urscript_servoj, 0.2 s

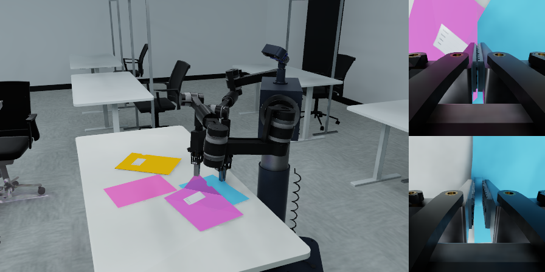R joints -12 102 -70 77 87 -51, 308 45 26, 4 3 -100, 72 69 4, 8. L joints -7 66 -89 89 -100 128, 412 189 115, 3 14 -99, -20 -97 -14, 0. Torso joints 162. Base. Head 28 54. Camera 107 1694 860, 16 -92 -34, -98 -18 0
servoj([-0.2023, 1.7880, -1.2293, 1.3368, 1.5154, -0.8883]) # right
rq_move(230) # right
servoj([-0.1233, 1.1464, -1.5458, 1.5470, -1.7376, 2.2333]) # left
rq_move(254) # left
set_torso([0.162])
set_base([0.000, 0.000, 0.0000])
set_head([0.4964, 0.9474])

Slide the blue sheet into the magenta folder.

rq_move(239) # right
servoj([-0.1232, 1.1470, -1.5453, 1.5470, -1.7376, 2.2294]) # left
rq_move(255) # left
set_base([0.000, 0.000, 0.0007])
